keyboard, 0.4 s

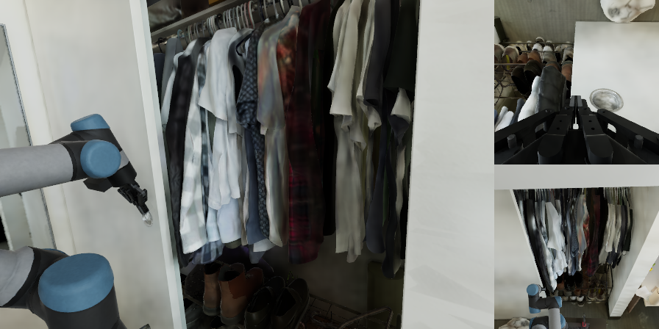R -341 245 711, 22 92 31, -83 1 57, 1. Camera 494, -1 18 98, 100 6 0

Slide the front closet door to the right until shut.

> d1 f1 s1 x1
